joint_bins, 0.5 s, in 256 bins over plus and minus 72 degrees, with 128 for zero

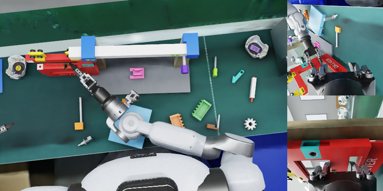R joints -48 75 -39 94 111 27 -10, 438 210 141, 78 63 0, -1 1 -100, 44. L joints 72 28 34 -95 58 -6 -69, 252 427 179, 41 -71 -56, 0 62 -79, 56. Camera 120 -3 1273, 17 -2 -99, -11 -99 0

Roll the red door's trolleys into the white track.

128 126 129 130 129 127 128 0 128 128 128 128 128 128 128 161
